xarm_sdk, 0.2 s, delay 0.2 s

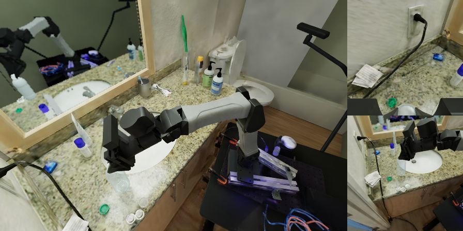R 480 296 195, 77 47 -44, 52 -85 0, 25. Camera 224 480 671, 20 -68 -70, -96 -28 0
arm.set_servo_cartesian([480.3, 295.9, 195.2, 179.6, -63.8, 31.7])
arm.set_gripper_position(287)

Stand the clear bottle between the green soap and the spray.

arm.set_servo_cartesian([540.0, 157.9, 192.0, 179.9, -63.7, 14.2])
arm.set_gripper_position(0)
